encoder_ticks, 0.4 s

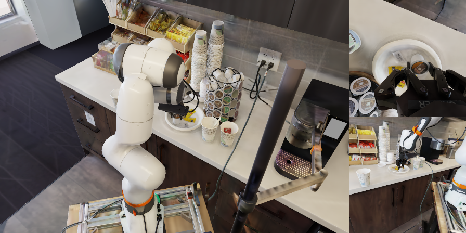R joints -52 12 23 -139 -11 159 9, 465 -247 48, 12 -7 -99, 49 87 0, 50. Camera -578 -31 1022, 73 -14 -67, -19 -98 0
1455,2182,2307,463,1921,3858,2154,50

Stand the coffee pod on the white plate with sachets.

1467,2204,2295,477,1892,3881,2180,11
